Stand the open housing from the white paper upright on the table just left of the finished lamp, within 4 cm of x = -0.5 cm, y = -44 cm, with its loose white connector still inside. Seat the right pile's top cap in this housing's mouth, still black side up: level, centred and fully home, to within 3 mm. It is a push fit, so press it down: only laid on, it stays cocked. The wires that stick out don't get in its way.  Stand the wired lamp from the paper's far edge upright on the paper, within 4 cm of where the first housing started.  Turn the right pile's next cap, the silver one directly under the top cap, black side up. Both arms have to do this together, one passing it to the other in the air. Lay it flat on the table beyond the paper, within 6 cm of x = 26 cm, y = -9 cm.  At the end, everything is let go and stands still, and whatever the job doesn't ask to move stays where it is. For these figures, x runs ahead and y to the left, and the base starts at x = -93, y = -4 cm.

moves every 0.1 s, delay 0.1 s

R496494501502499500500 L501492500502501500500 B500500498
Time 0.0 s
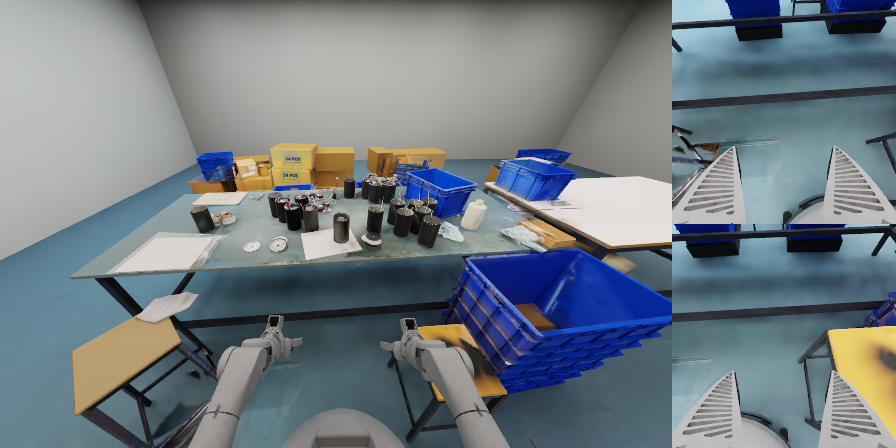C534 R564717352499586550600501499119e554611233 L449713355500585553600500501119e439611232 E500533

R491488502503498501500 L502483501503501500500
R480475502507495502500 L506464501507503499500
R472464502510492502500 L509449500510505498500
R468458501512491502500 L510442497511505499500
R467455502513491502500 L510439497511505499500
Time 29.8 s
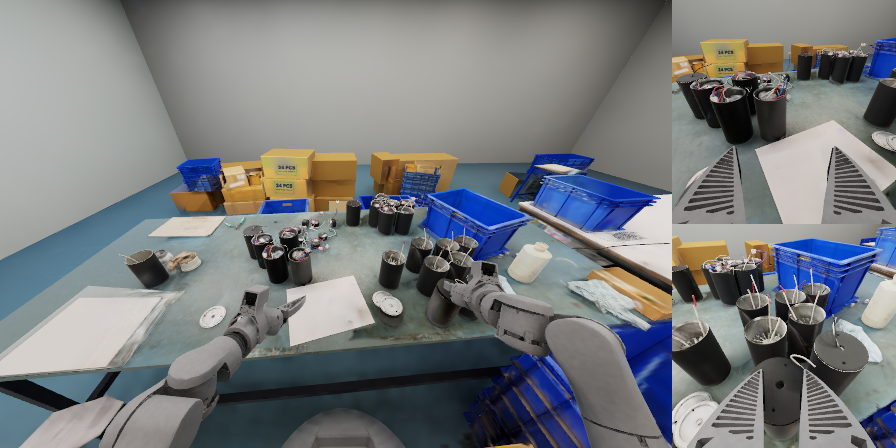C534 R601637363524564573595501468041e574608228 L456638355518549585598499480119e426596201 E500533

R498502503500500500494
R498502502
R499501502e509498499
Re509498499
R499502499
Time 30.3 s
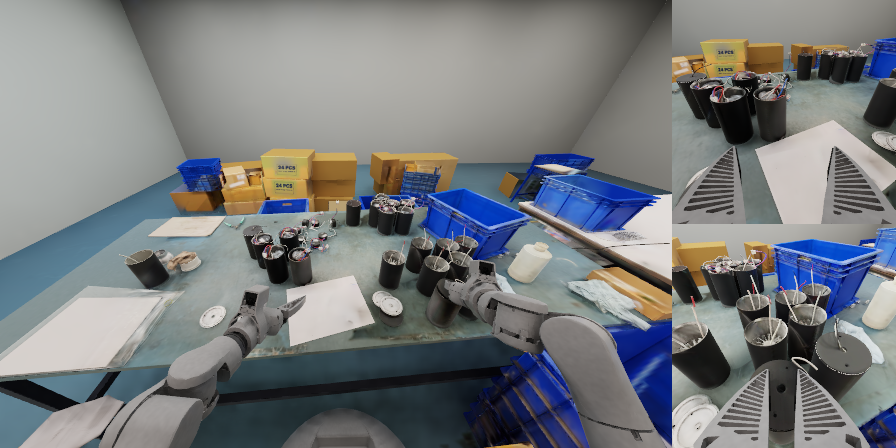C534 R601638364524563574595501468034e575608228 L456638355518549585598499480119e426596201 E500533

R498502499
R497502500
hold
hold
hold
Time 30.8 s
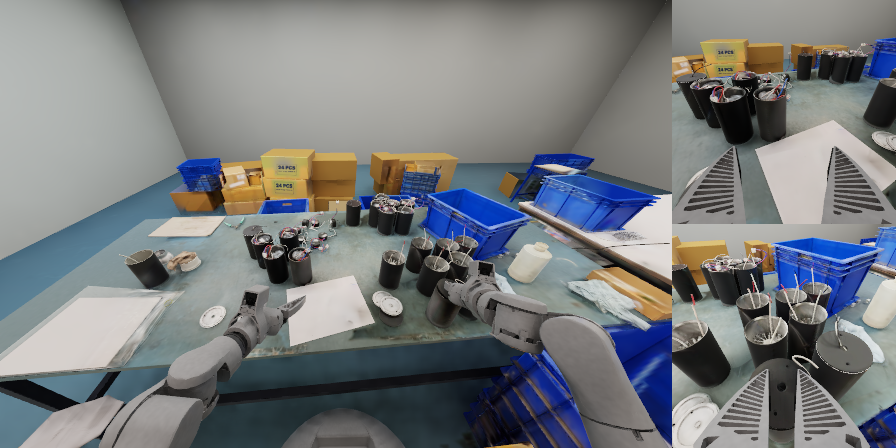C534 R601638363524564573595501468034e576607228 L456638355518549585598499480119e426596201 E500533

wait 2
R500500500
R500501500
R500502500
R500503499
R500504499
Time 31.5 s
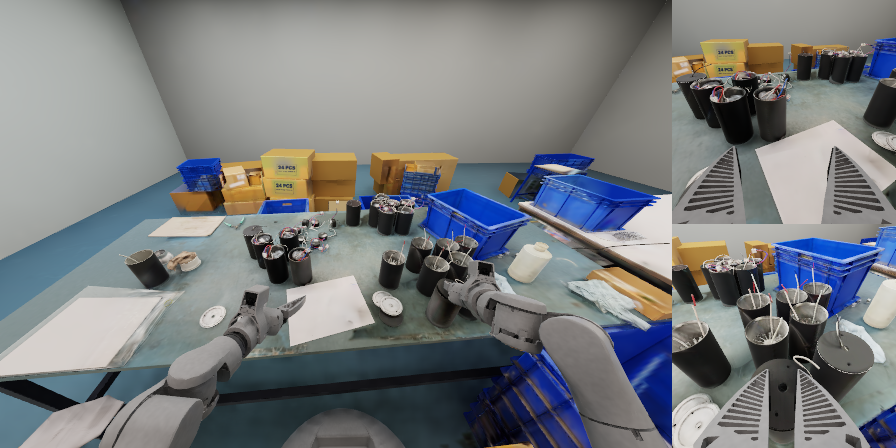C534 R600639364523564574595502468034e577607228 L456638355518549585598499480119e426596201 E500533

R502504499
R502503499
R502502499
R501503499e506498498
R501504499e506498498
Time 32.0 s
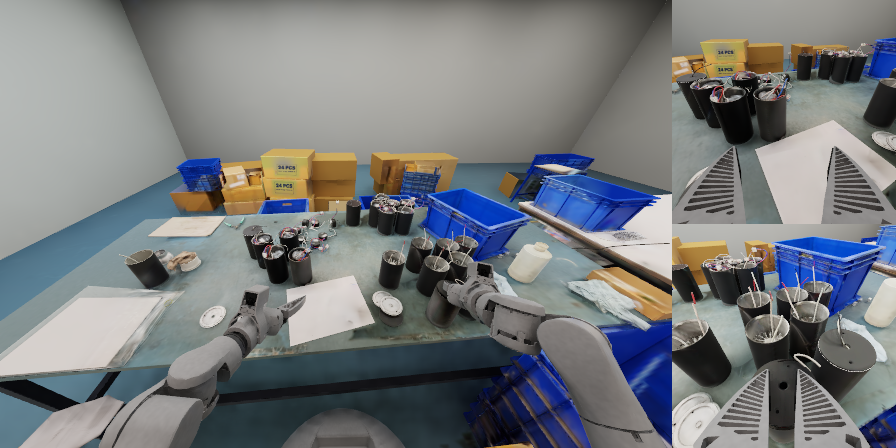C534 R600640364523563574595502468034e577607227 L456638355518549585598499480119e426596201 E500533

R501504499
R501505498
R501504498
R501504498
R501504499
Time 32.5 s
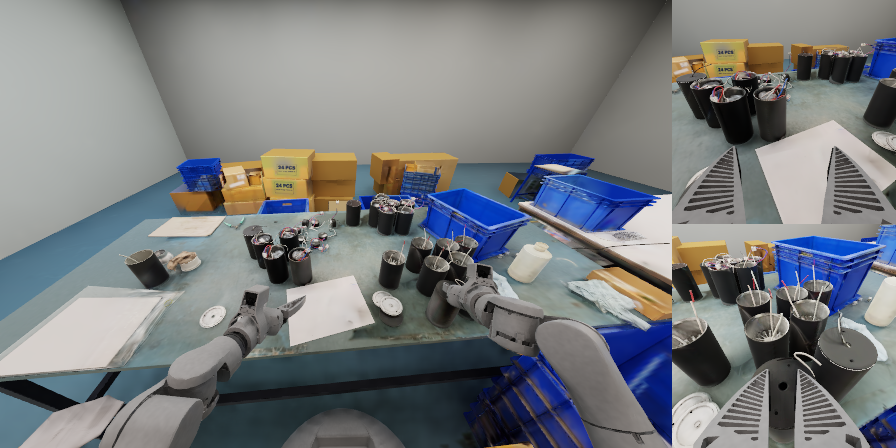C534 R600641364523563574595502468034e579607226 L456638355518549585598499480119e426596201 E500533

R501505499
R500500500
R500500500500500500500
hold
hold
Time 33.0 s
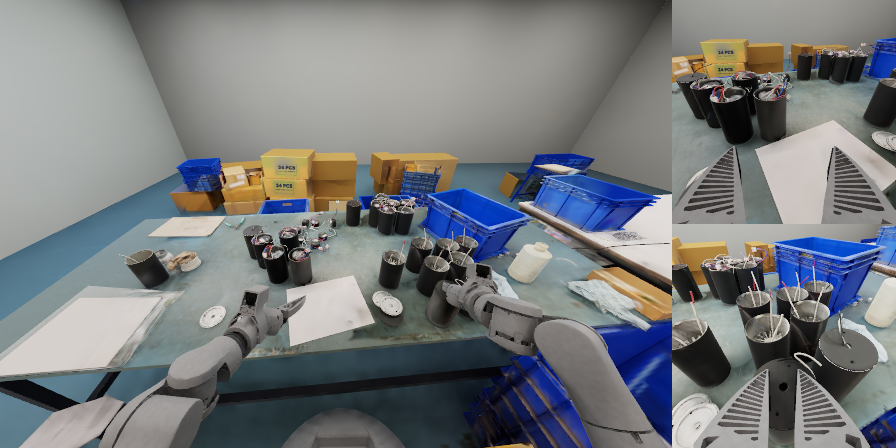C534 R600641364523563574595502468034e579606226 L456638355518549585598499480119e426596201 E500533

hold
hold
hold
hold
hold
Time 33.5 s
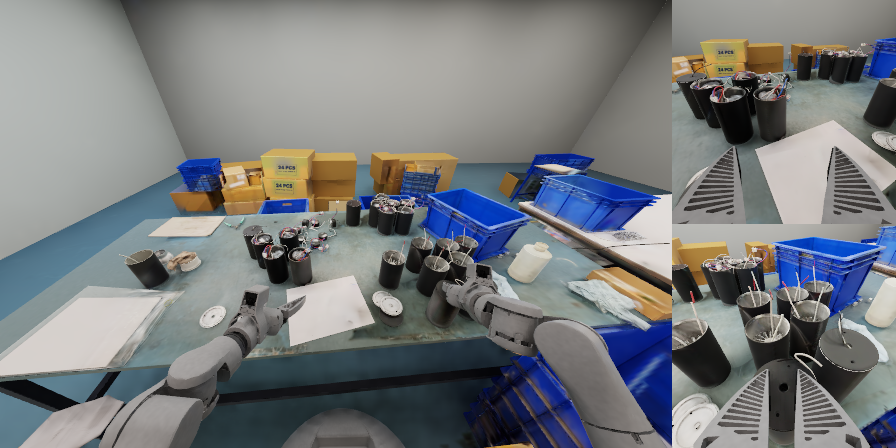C534 R600641364523563574595502468034e579606226 L456638355518549585598499480119e427596201 E500533

R500497500 L508502500
R500494500 L516504501498500500500
R499489498500500500510 L532509503496499501500
R498485497501500500510 L544511504496498502500
R496486492503500499530 L551512505496498501500
R495489487503499499526 L553515505494498501500
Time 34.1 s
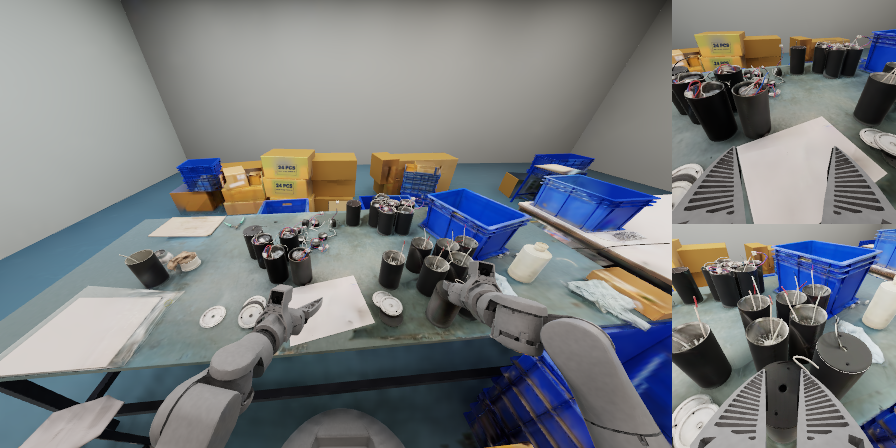C534 R600637363524562574595502468049e578606225 L473642355517554583598499481119e433601208 E500533

R494491484503499499537 L555514506494497501500
R496490485503500498527 L556513507495497501500
R496492485503500498538 L557514507495498501500
R494493486503499499527e492492475 L557514507494498501500
R495495490502499499516e491495483 L557513506494498501500
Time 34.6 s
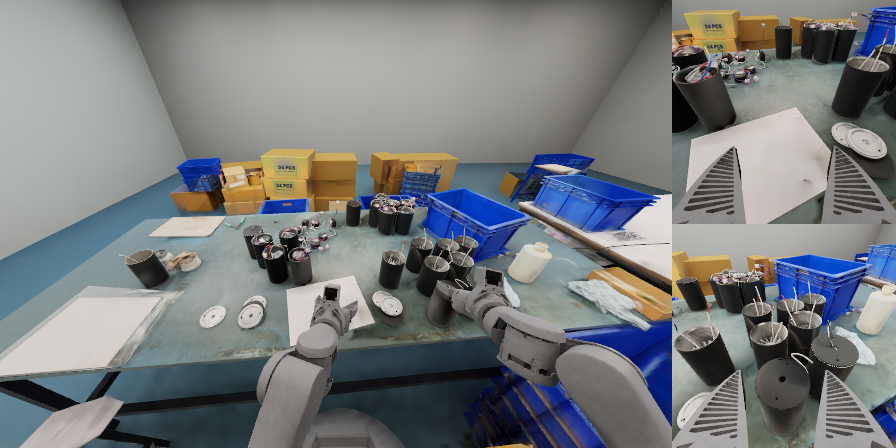C534 R598632356525557578595501468109e577603214 L502650357512562577599499485119e453607222 E500533

R496497493501500500505 L559513506495498500500
R497498497 L560513506495498500500
R498499499 L561511507495498501500e537491534
L562510507495498501500e531490541
L562509508496498500500
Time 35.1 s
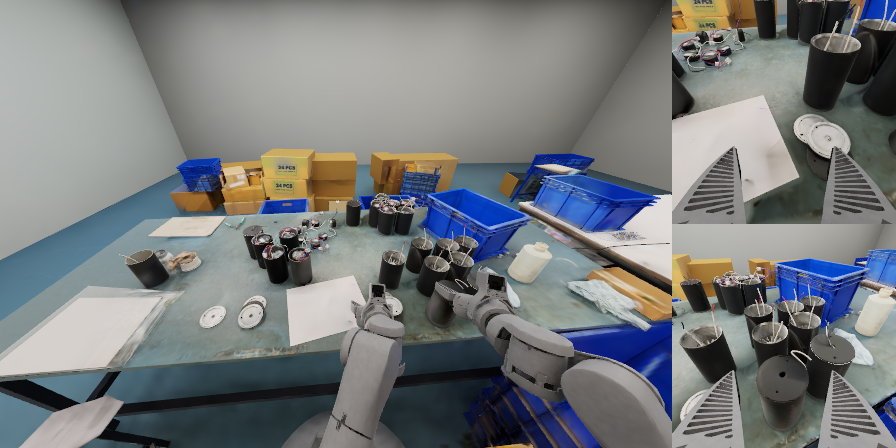C534 R597631353526556579595501469118e575602209 L532659359508571570599500489119e474604237 E500533

R499499501 L554510511496499500500
R499498501 L542512516497499501500
Re493502501 L524513523
Re493502501 L511514528
L504511520
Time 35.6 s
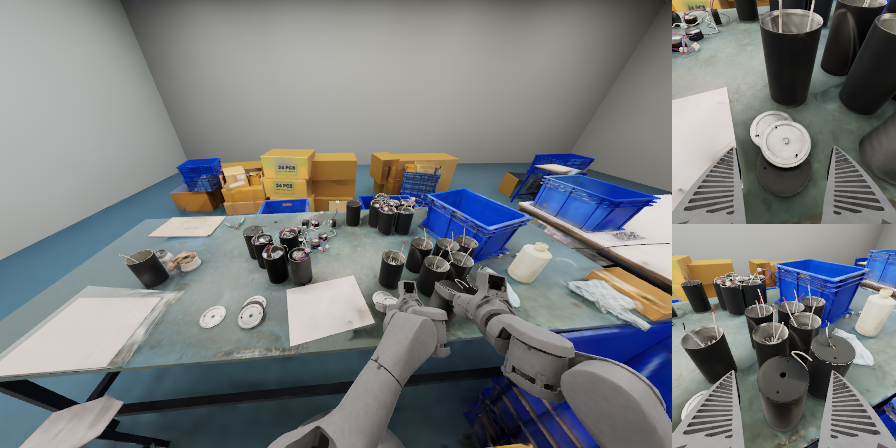C534 R597631353525556579595501469118e574602209 L553668364506575566600500491119e479600261 E500533

L501506515
L502503507
L501500503
hold
hold
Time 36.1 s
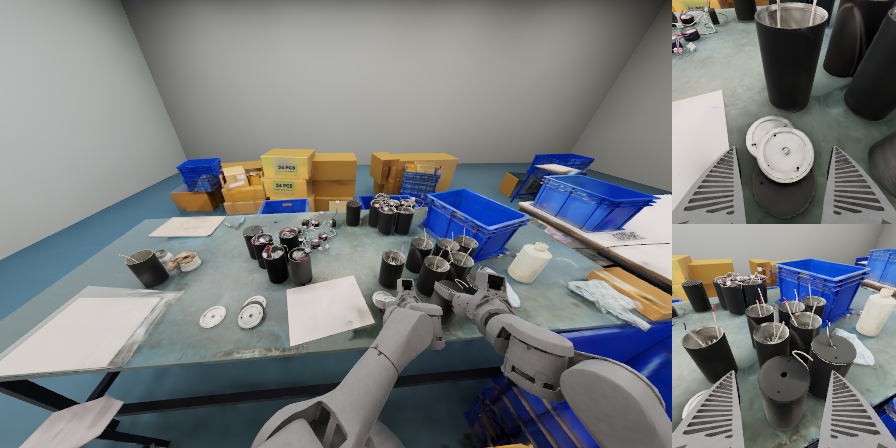C534 R596631353525556579595501469118e574602209 L554671369506575566600500491119e479598267 E500533

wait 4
L501502502
L501504503
L501510505498500500491
L502514507497500499491
L500513509499500500493
